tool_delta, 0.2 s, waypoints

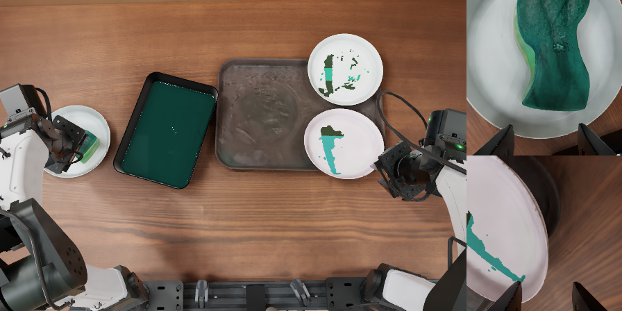R 299 833 222, -24 95 22, 51 31 -80, 35. L -371 826 281, -10 96 26, 50 -18 85, 45. Camera 920, -2 95 30, 100 2 0

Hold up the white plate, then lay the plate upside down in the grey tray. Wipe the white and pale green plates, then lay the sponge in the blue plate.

R500500500500500500501 L520519487523526497501
